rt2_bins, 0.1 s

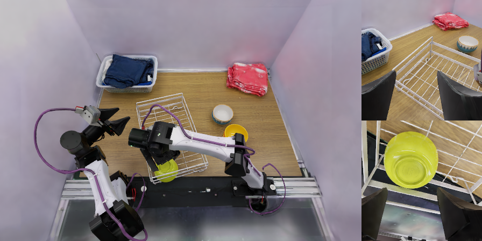R 87 108 150, 11 10 -99, 55 -83 -2, 75. L 248 279 278, 77 -63 9, -64 -77 1, 64. Camera -112 45 855, 49 -1 -87, -1 -100 0

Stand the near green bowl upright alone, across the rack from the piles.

0 130 132 125 132 128 128 32 128 128 128 128 128 128 64
